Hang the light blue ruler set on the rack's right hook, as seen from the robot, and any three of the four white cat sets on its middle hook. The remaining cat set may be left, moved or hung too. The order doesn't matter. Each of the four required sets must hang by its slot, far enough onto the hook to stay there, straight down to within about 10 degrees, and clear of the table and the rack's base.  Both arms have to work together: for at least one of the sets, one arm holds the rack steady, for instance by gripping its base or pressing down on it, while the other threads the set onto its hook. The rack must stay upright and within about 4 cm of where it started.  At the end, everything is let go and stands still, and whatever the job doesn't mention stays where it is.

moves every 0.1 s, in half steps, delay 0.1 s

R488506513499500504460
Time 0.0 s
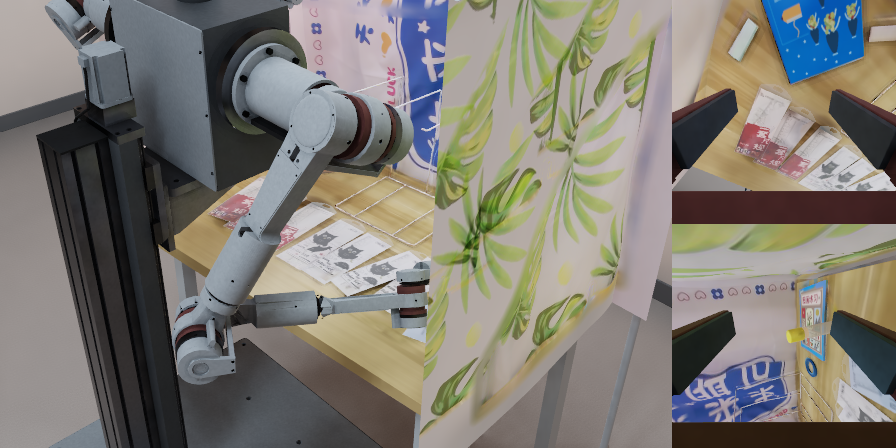C533 R590734575569535564472594478078e450709498 L467736730500600498599499487079e435713676

R480508525499500507460
R453518552498498514460e485492516 L503498503
R431528575495496523472e480488531
R421532587494494524488
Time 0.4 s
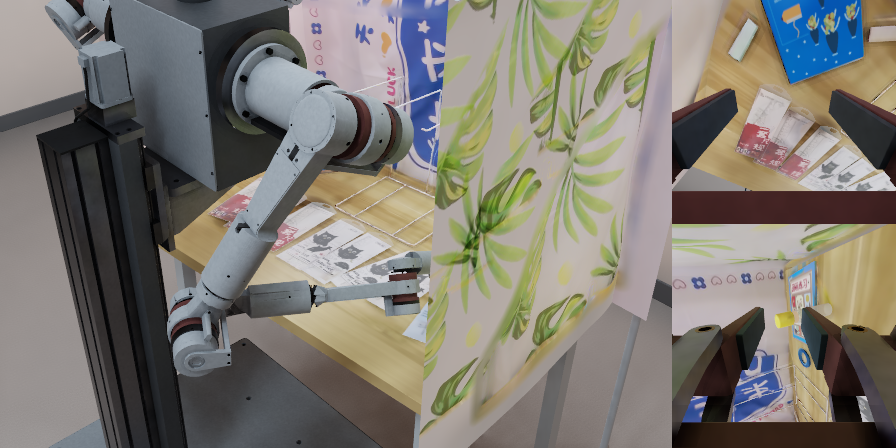C533 R582739582564544563464590475029e447707502 L467736730500600498599499487079e435713676

R421532587496494526500
R422532589496494531500e498498541
R422530589493494531500e524522519
R425528586490490534500
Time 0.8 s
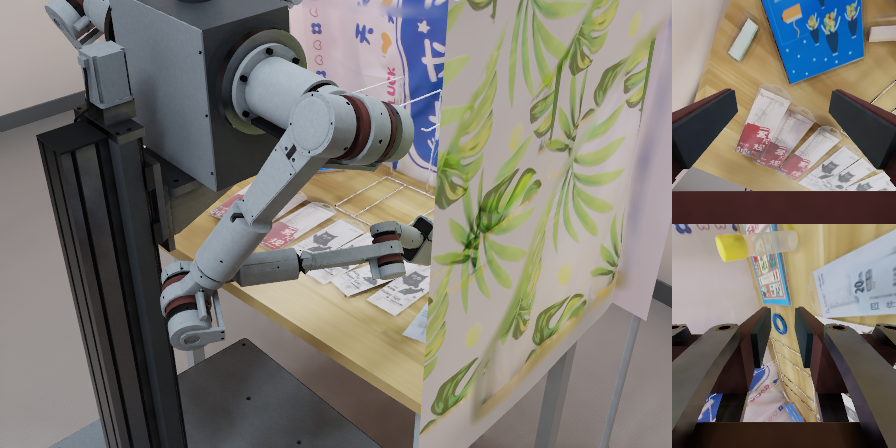C533 R563748601548561563445577468022e445705515 L467736730500600498599499487079e435713676

R425526588489490542500
R433520585488490549500e591558569
R436518585488488552500e608558580
R437520581487488553500
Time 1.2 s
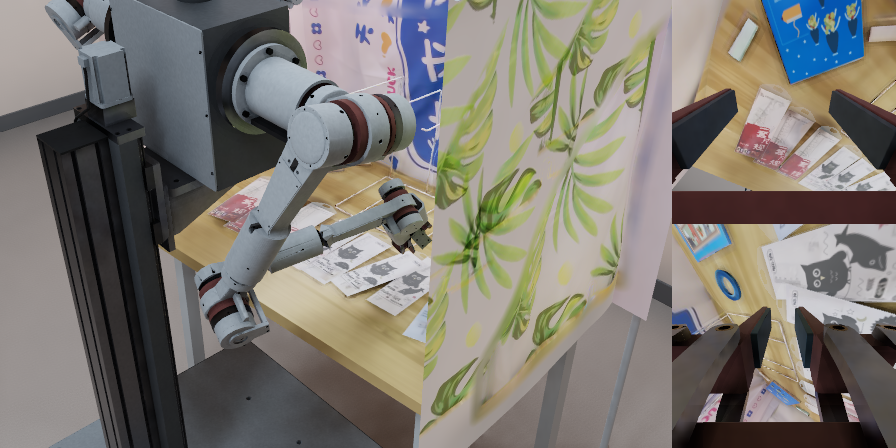C533 R544756618517579558425549455022e458714527 L467736730500600498599499487079e435713676

R439518582486488557500
R446516578487490553500e612518585
R447518576488488549500e605510569
R456522560490492534500
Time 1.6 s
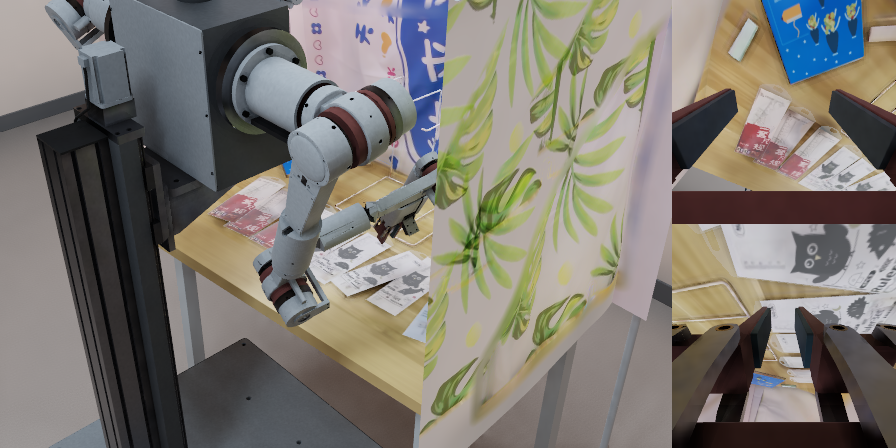C533 R528762633477585548418509444022e479719546 L467736730500600498599499487079e435713676

R467520551495496520500
R472516540498498511500e533510500
R480512531e533518481
R494510516500500500500
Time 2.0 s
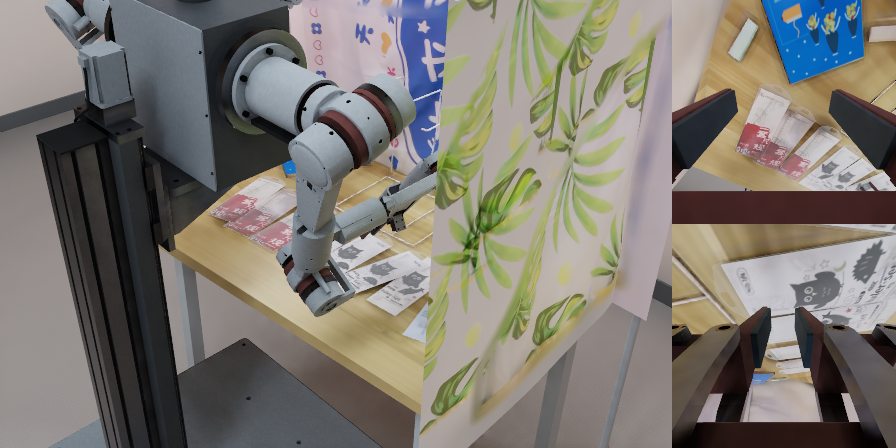C533 R520766643462582543420494441022e488719552 L467736730500600498599499487079e435713676

R498506509
R502502507e519510488
R503498506e521512486
R507500501
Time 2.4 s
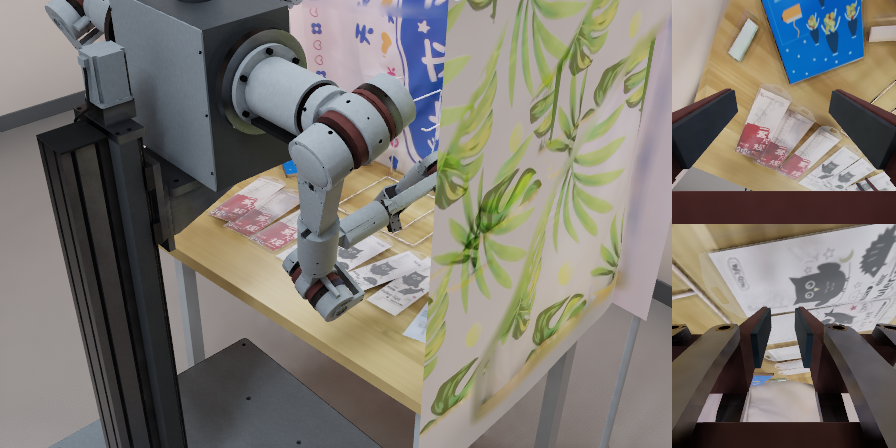C533 R518767644461582543420493441022e490721549 L467736730500600498599499487079e435713676

R506498503
R506498503
R506498503
hold
hold
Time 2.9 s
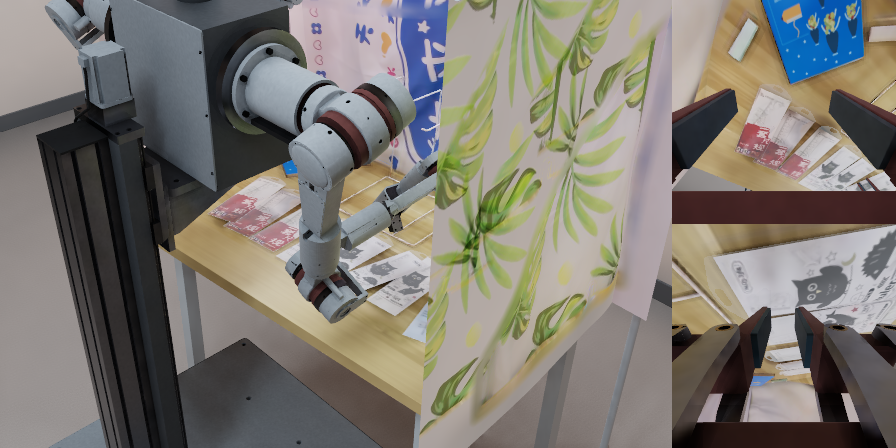C533 R519767645462582543420493441022e492722548 L467736730500600498599499487079e435713676

hold
R499506501
R496514502
R493522502e524516473
R490528502e535522464
R497526497
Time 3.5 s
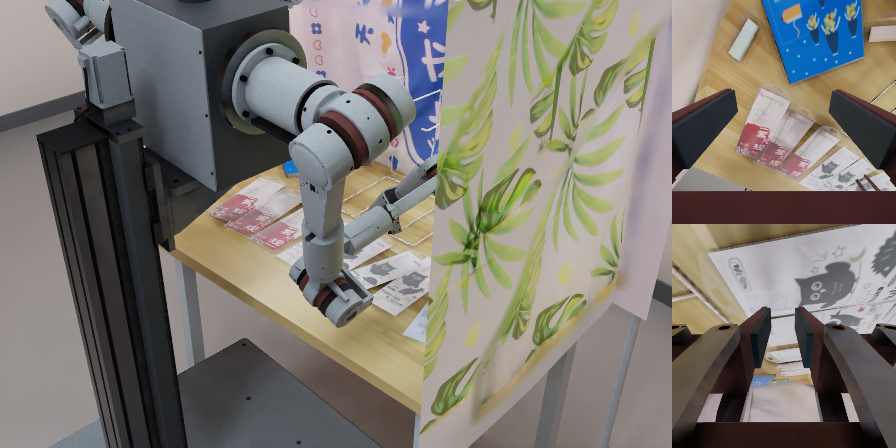C533 R518770646462581544419494441022e494723546 L467736730500600498599499487079e435713676

R499518499
R500512500e527512479
R500508500e536514476
R504508496
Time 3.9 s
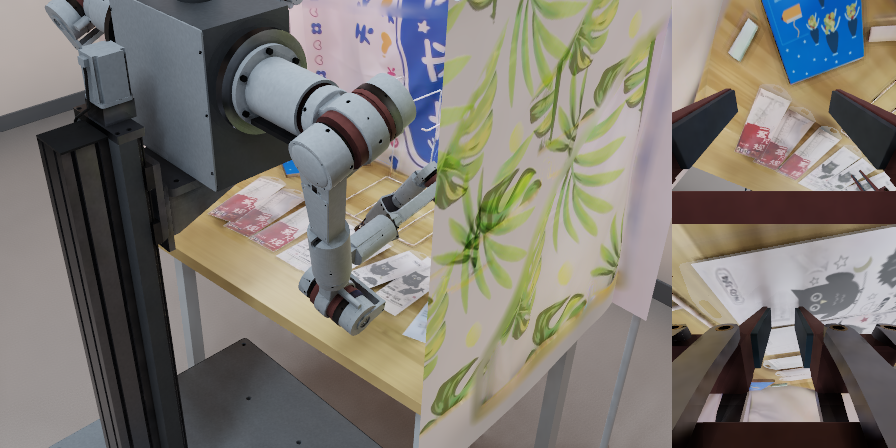C533 R517774646461581543419493441022e498725542 L467736730500600498599499487079e435713676

hold
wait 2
R500502500
R500504500
R491504492e513508477
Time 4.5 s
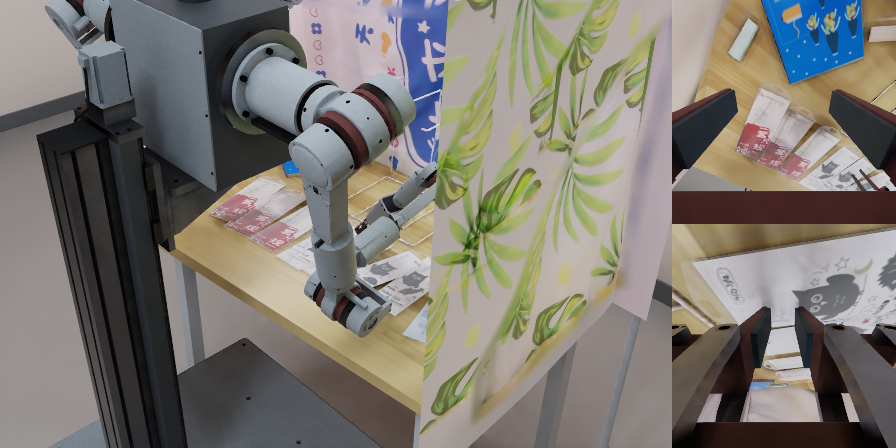C533 R517774646462581544420494441022e500726540 L467736730500600498599499487079e435713676

R481502482e508512464
R467504465500504500500
R453504454
R447504449499504501500
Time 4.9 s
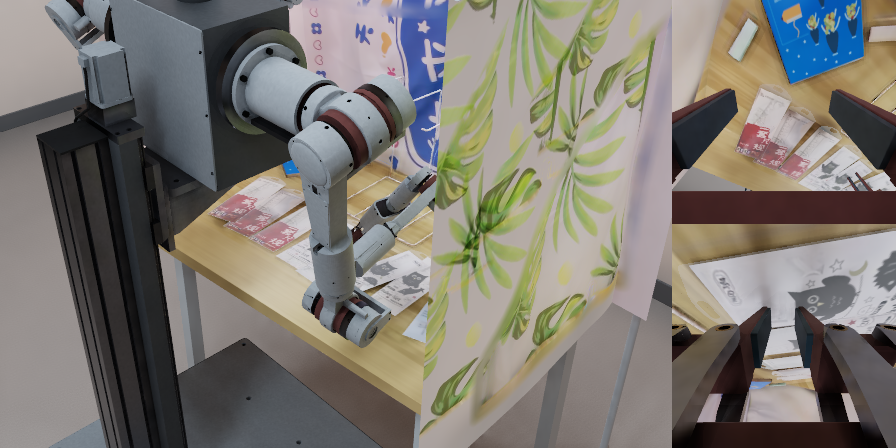C533 R513774642463581545418495443022e498728533 L467736730500600498599499487079e435713676

R447502449499506501500e467506432
R445504447499506501500e468506425
R448504447499504499500
R447502449500506500500
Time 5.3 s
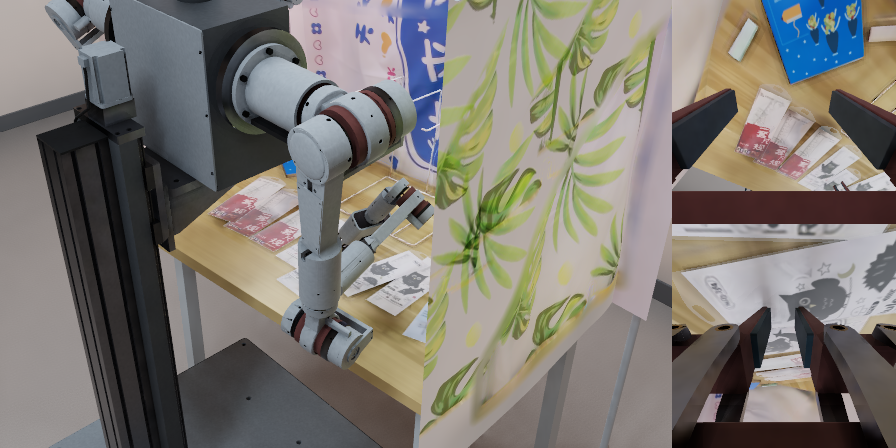C533 R502774632465581547416495446022e490729520 L467736730500600498599499487079e435713676

R445504447499506501500
R445504447499506501500e461488432
R444504449e463486431
R445504447497504500500
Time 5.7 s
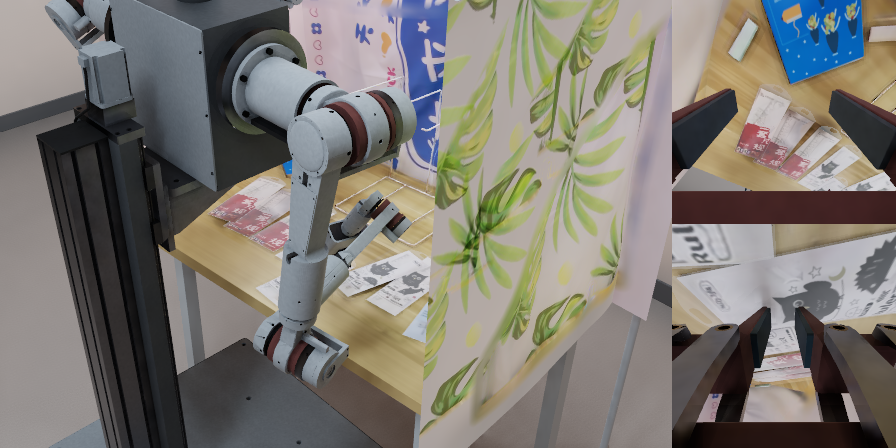C533 R491774622467581549414495450022e479726506 L467736730500600498599499487079e435713676

R445504447497506500500
R447504449499506501500
R447504449
R460504461499502501500
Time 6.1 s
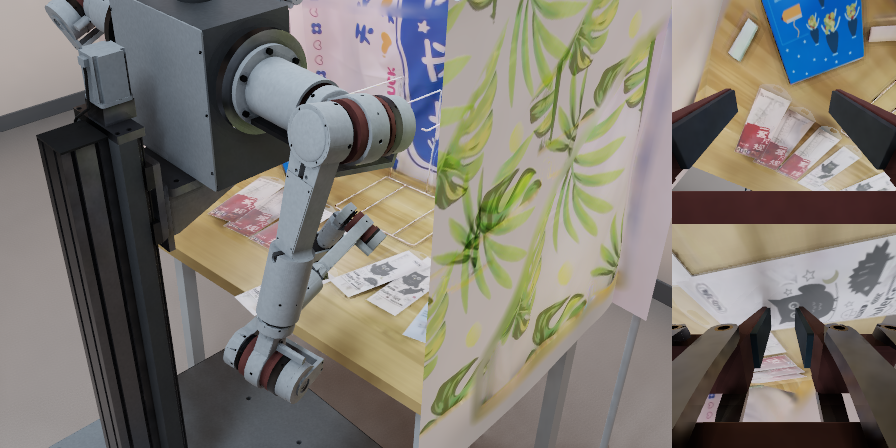C533 R481774612469581550412495453022e470722494 L467736730500600498599499487079e435713676

R476502476
R488502486
R497504494
R500502497
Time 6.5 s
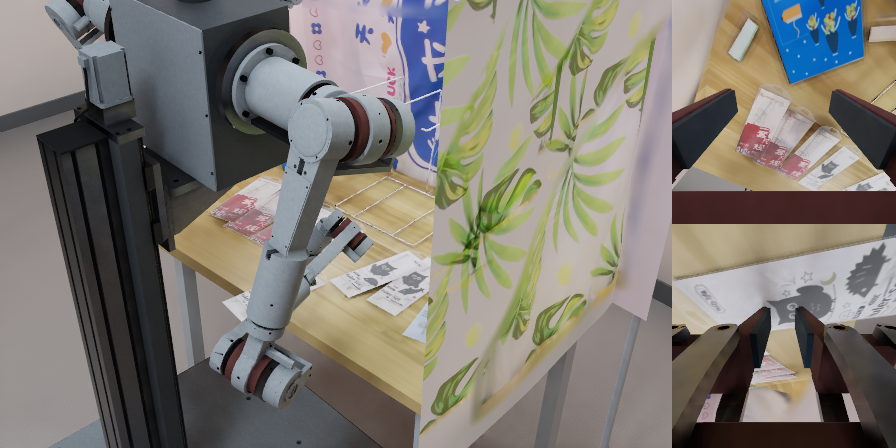C533 R476774608469581550412495454022e466718488 L467736730500600498599499487079e435713676

hold
R497502497
R497502497
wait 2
R500490497499502501522 L513506482494488497500
R500478497499502501522 L525512463487478494500
R495472487498508517514 L544518440478464488500
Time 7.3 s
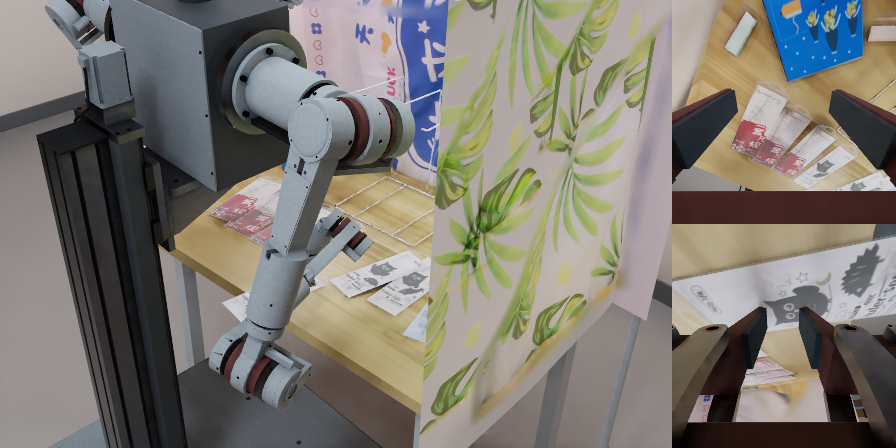C533 R476773606469582549411494454035e466718488 L468737728502600495600498493079e436713673

R490470472496514534500 L559526421472452486500e527496444
R491476459494518548500 L564528415468450484500e518500441
R489480452493522558500 L558528418470452486500
R491486451493524561500 L561526415470450486500
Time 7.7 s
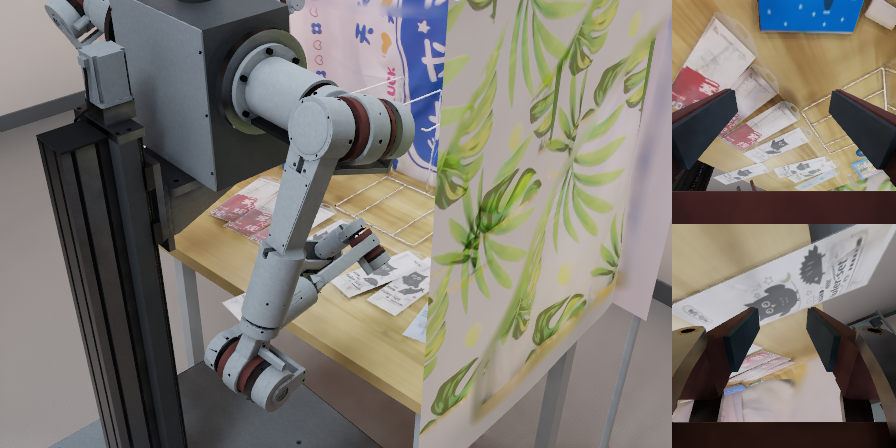C533 R474767600452572550413466464043e464717487 L481742712517596478595490530079e441712662

R491486451493522558500 L561526415470450486500e462532447
R489484450491522560500 L558530418471452484500e435546452
R489484450491524560500 L554530420472452486500
R489484450493524561500 L554530417470452486500
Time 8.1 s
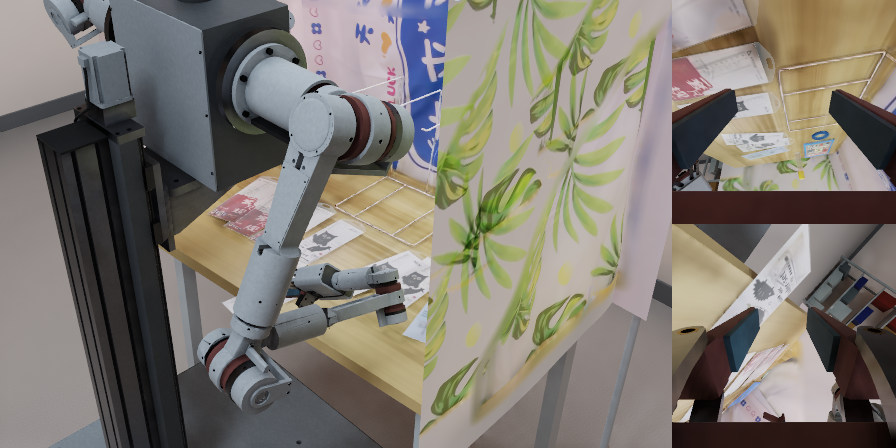C533 R471763589433548557433428481043e462715485 L495747695539587469574490567079e435717648

R492484452494524560500 L551532417470452486500e410540432
R490502458491522560500 L542538427473456489500e406536434
R488520465493522558500 L531544436477464490500
R491532481494520551500 L516552453480470492500
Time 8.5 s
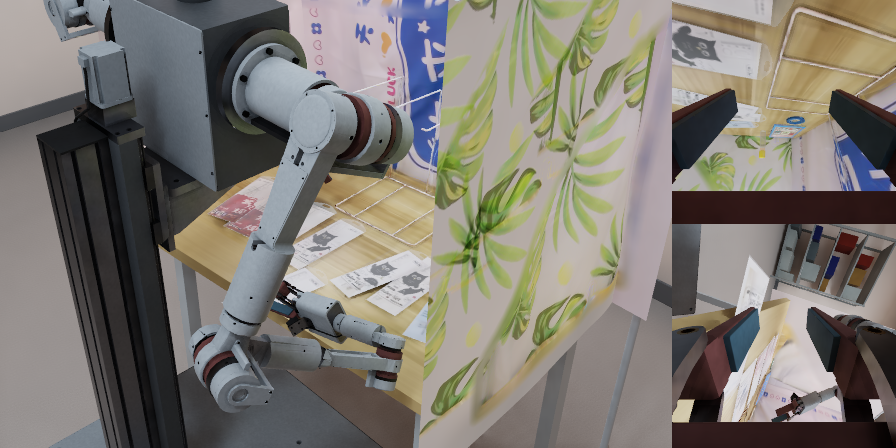C533 R469762579428518567470405494043e459712484 L506754680559575470545500589079e419724634

R492544490495516544500 L508558464484474494500e433510452
R496534496497512530500e520512502 L500554476487482496500e435512473
R500520497498506517500e515508495 L495550482491488498500
R500510497499502507500 L497534492494490497500
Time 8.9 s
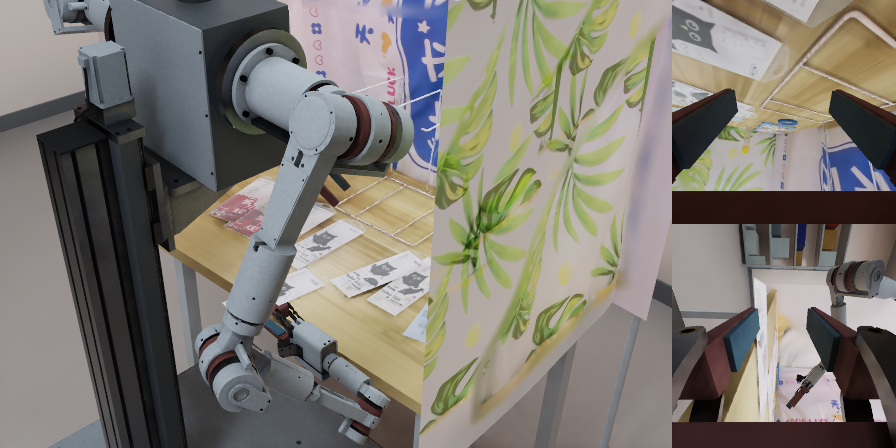C533 R467769577433500574498400499043e461714486 L509764673568568473529508595079e406726624

L497520492496494499500e454512512
L497508497e459514522
L494504500
hold
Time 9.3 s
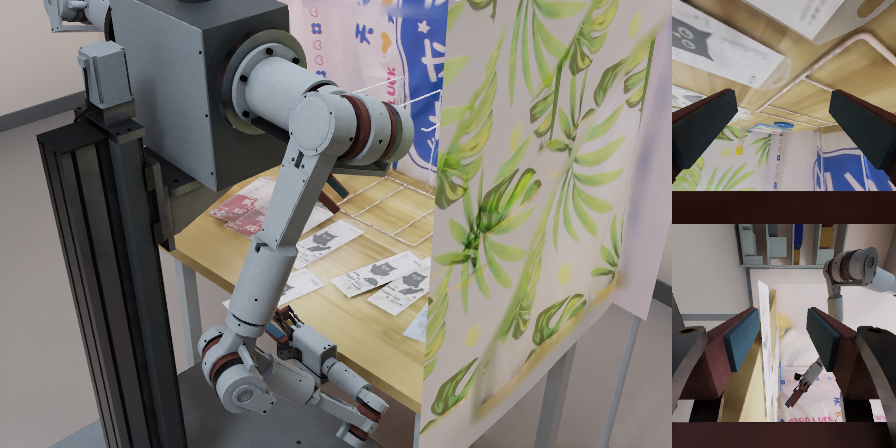C533 R467770577433500575500400500043e462715486 L509768672570567474526510596079e400728625

hold
R496510504
R493520507
R487526518
R480528525
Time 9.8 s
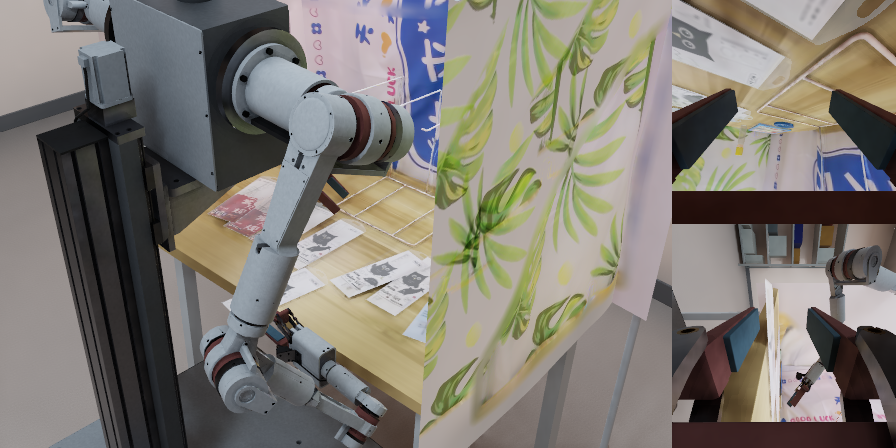C533 R466772578434499575500400500043e462715487 L509768672570567474526510596079e400728625

R476518529
R475508531
R481502524
R489500512
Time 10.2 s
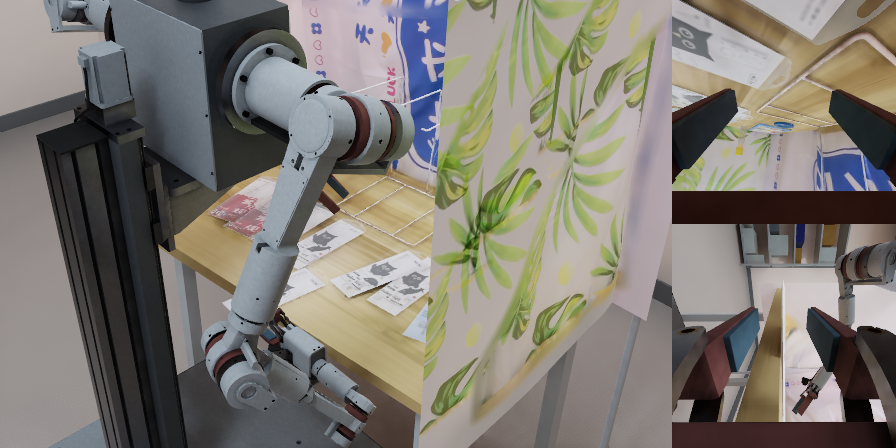C533 R461776584434500575500400500043e462716491 L509768672570567474526510596079e400728625

R495500506e502500491
Re505500488
hold
hold
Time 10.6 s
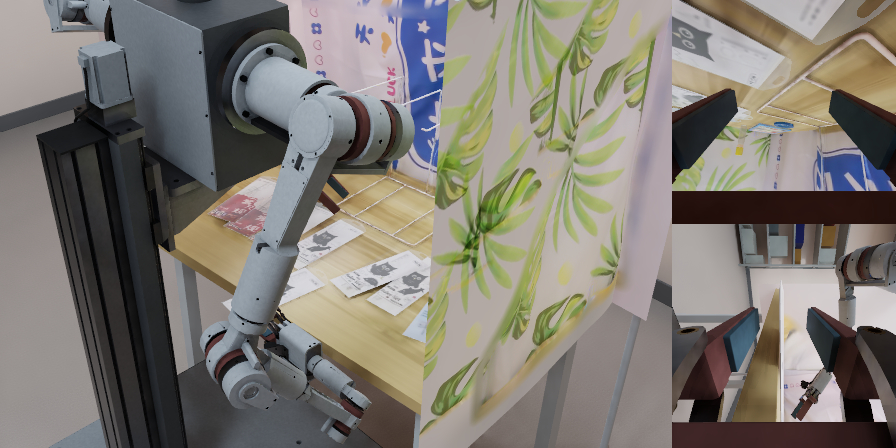C533 R460776585433499575500400499043e462716490 L509768672570567474526510596079e400728625

hold
R500500500500500500460
R500500500500500500460
R500500500500500500469
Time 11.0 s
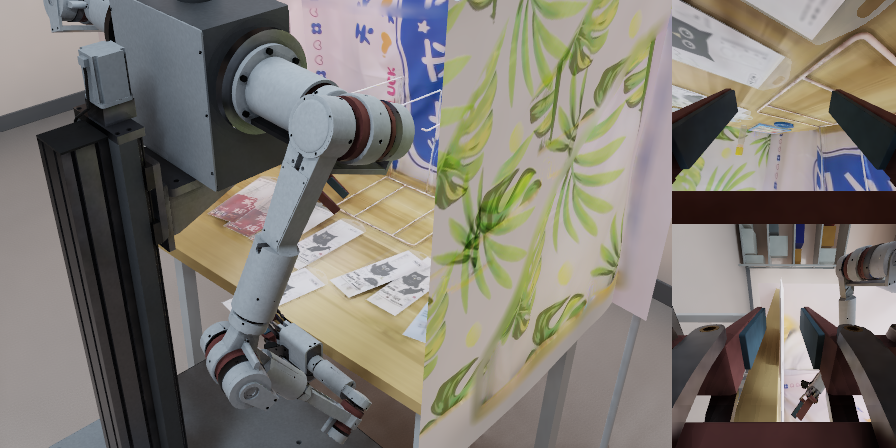C533 R460776585433499575500400499021e462716490 L509768672570567474526510596079e400728625

R500500500500500500488
hold
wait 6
R500484500 L499504499
R500466500 L496510499
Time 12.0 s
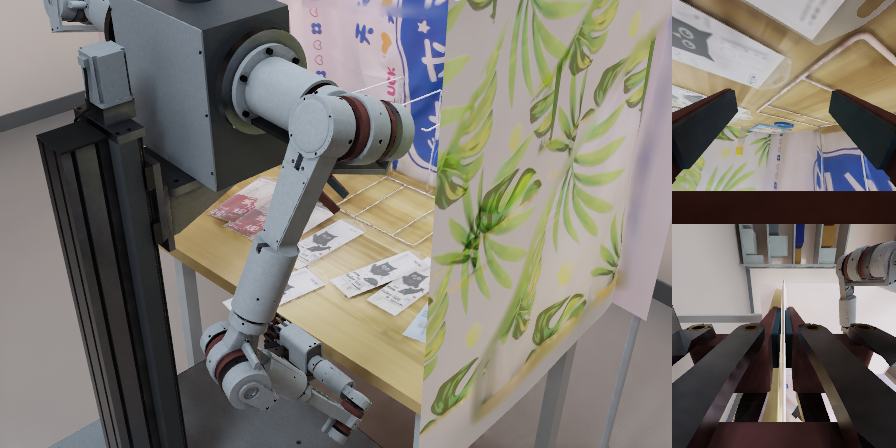C533 R460775585434500575500400500003e461715490 L509768672570567474526510596079e399728625

R478444518500504500497 L496516499e456514530
R457430539500508500497 L493518499e443516542
R479434559509508484497 L489522498
R513442572517508467497e477482495 L491520498
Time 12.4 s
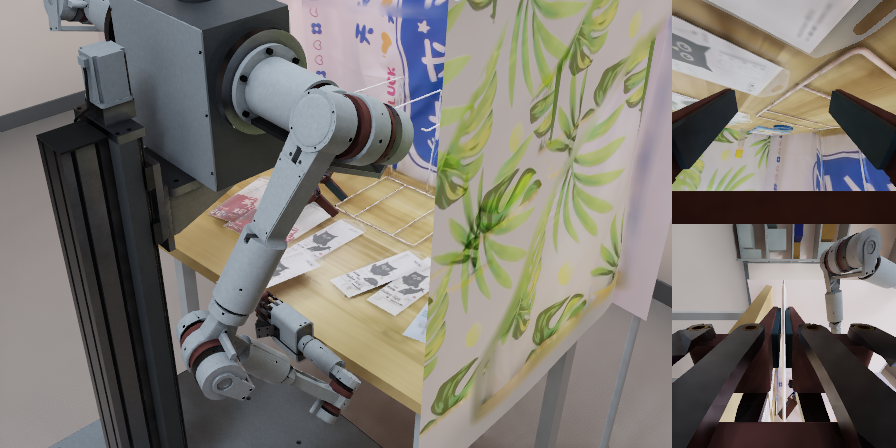C533 R456764591436501577497400499003e453710490 L508771673570567475525510596079e392730630

R550448578523508454497e507504493 L494516497e458508535
R571454573527506444497 L496512499e451510548
R586460578528506442497 L493512499
R587464579527506444497 L497510500
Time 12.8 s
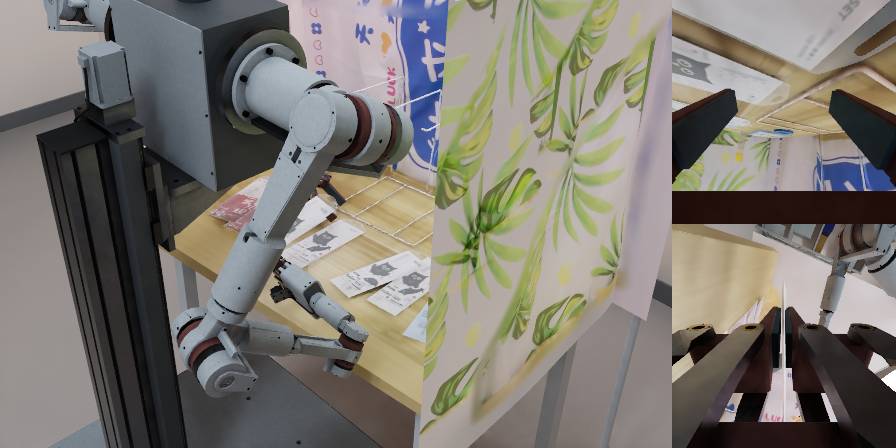C533 R468754607443508582462409483003e453710491 L507774673570567475526510596079e386731635

R589472581527508444497e552538515 L500508500e479504526
R589478581527508446497e560540514 L500506500e473504532
R589486578526506448497 L497508500
R593492582525508449497 L499506499
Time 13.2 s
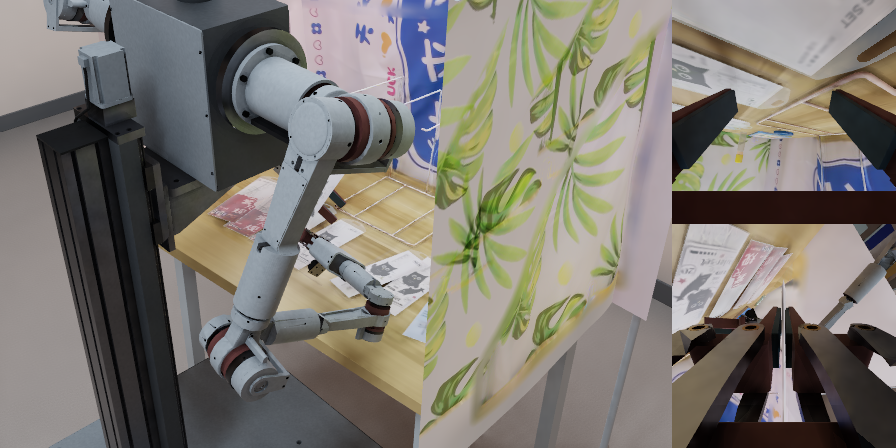C533 R487749624453513587427438470003e463718497 L507775672570567475526510596079e382731639

R596498585525508449497 L499504499
R595500583525508452497e569534544 L500504500e485502519
R593500585525508455497e572530546 L500504500e485502522
R592504583523508454497 L497504500
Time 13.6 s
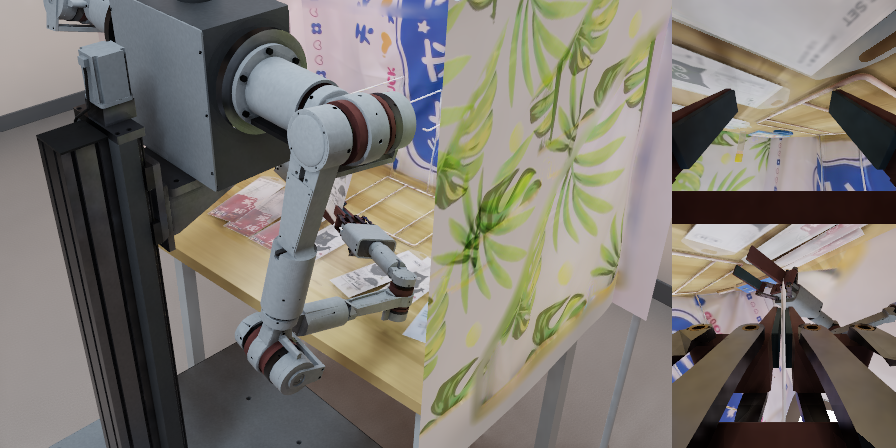C533 R507749642463512592409476467003e475725507 L507775672571566475526509596079e381731641

R580502573516506468497
R567502563508502483497
R551500551505502491497
R537500539e548508525 Le492500512
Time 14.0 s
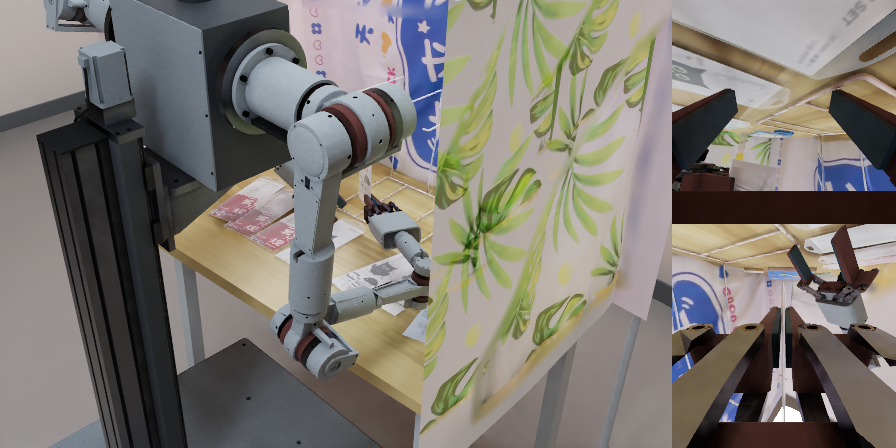C533 R522750657469510595405500469003e488728518 L507775672571566474526509596079e380731642

R522500526e540508509 Le489500515
R509502514
R507500507
hold
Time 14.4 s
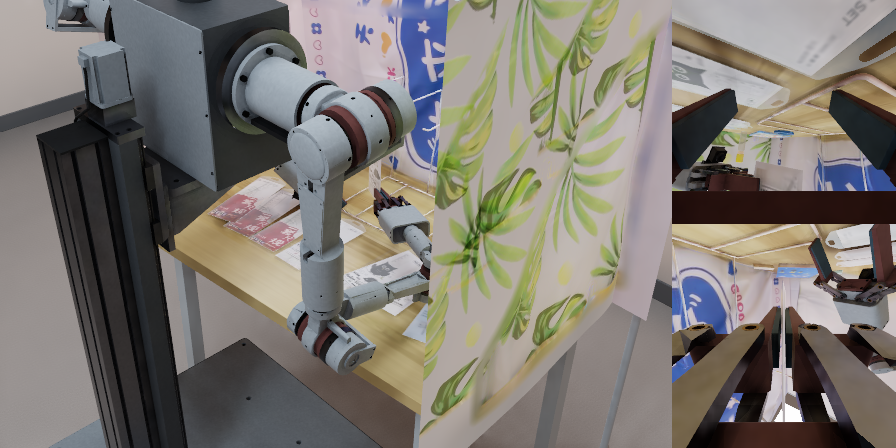C533 R527750662470509595405500469003e494729521 L507775672571566474526509596079e379731643

hold
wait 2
R503500503
R507498507
R510498509
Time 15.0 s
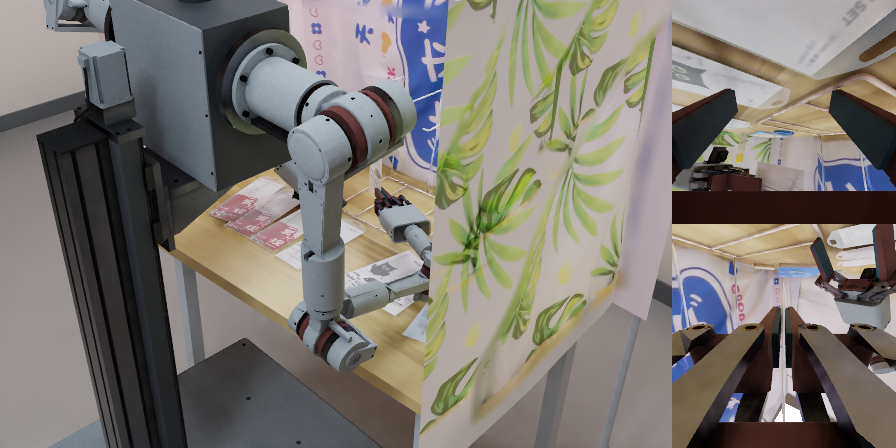C533 R527750662470509595405500469003e494729522 L507775672571566474526509596079e379731643

R512498508
R512498508e523504502
R512498511e524504500
R510500509
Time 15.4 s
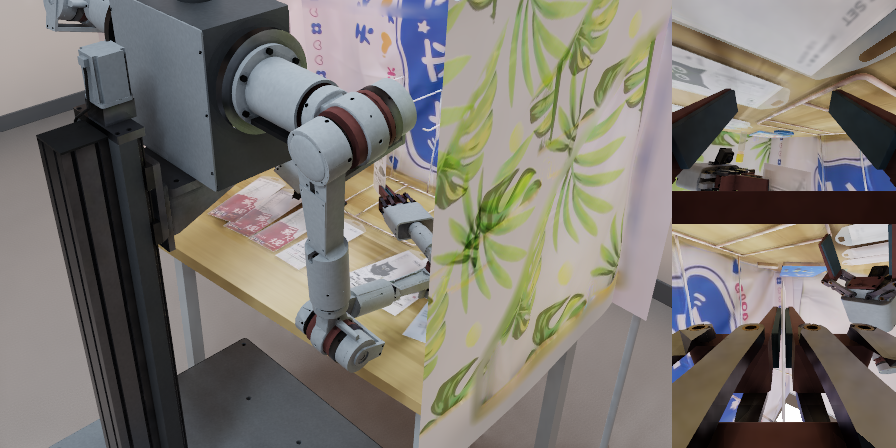C533 R530749664470509595405500470003e497730523 L507775672571566474526509596079e379731643

R510500509
R509502508
R508504510
R509508511
